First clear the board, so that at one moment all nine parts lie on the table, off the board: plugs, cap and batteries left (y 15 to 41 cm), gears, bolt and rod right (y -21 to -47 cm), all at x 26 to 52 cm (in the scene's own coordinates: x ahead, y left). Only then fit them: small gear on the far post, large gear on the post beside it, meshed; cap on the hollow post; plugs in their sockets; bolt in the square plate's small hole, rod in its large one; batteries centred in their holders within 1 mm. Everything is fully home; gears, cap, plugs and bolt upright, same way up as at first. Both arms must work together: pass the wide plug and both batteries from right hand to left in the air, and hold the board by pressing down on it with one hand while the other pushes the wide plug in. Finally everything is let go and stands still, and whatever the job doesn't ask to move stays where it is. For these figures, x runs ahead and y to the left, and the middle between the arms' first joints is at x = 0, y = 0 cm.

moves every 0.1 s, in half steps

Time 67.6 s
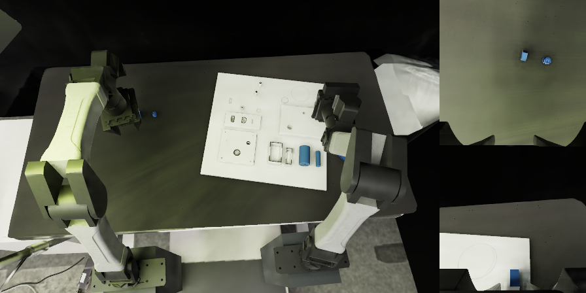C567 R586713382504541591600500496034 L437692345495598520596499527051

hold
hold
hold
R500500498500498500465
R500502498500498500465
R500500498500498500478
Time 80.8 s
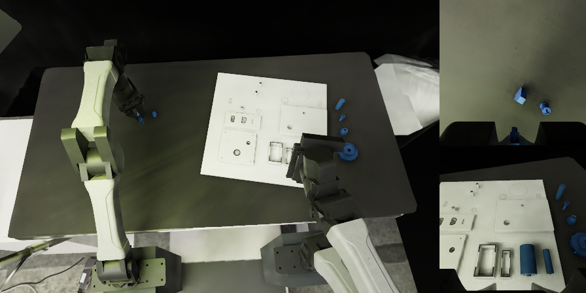C567 R561695322509561579599503487046 L439707362500600502581499558010

R541546483480504495500 L502548498494504500491
R521550491484496497500 L502540502
R512552499488494497500 L502536504
R508544501492494497500 L500530504
R504536504496494498500 L500528502
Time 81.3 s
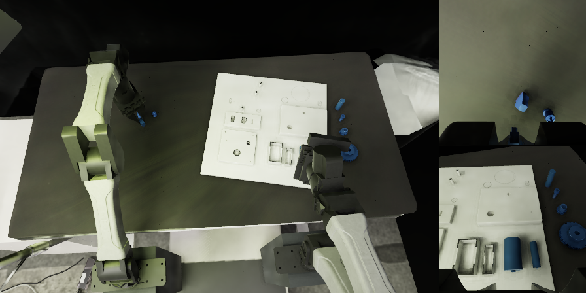C567 R566702322511567574599500484046 L439711363500600502581499558010

R500530506 L500528500
R500530506 L502530498496504500491
R500532504 L502528496494504500491
R502532504 L502528496494504500491
R502532504 L502526498
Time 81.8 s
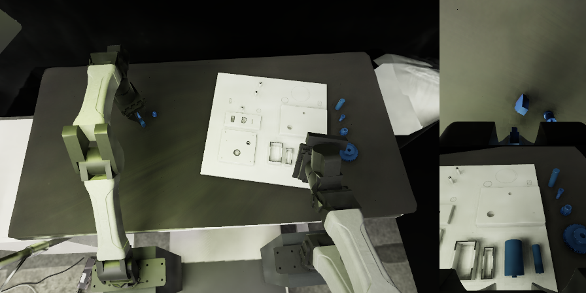C567 R566705324511566574599500485046 L439712363500600502581499558010

R502526500 L502524498
R500520496 L502524498
R500516494 L500524496
R501518492 L500524498
R501518490 L502524498
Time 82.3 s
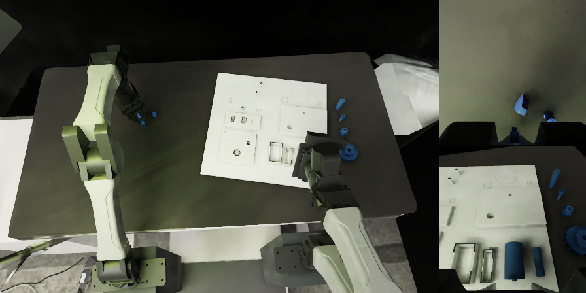C567 R566705325511566575599501486046 L439712363500600502581499558010

R501520490 L502524496
R501516490 L500518498
R500510494 L500506500
hold
hold
